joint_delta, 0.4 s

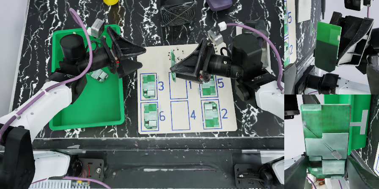R joints 23 90 41 25 -46 66, 289 -25 170, 31 91 -27, 4 -30 -95, 43. L joints -12 84 40 22 47 -72, 321 88 197, 47 -85 -25, 9 -23 97, 77. Camera 3 11 850, 29 9 -95, 4 -100 -8

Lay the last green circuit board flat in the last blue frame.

R539503612187644325486 L552472613102353639501
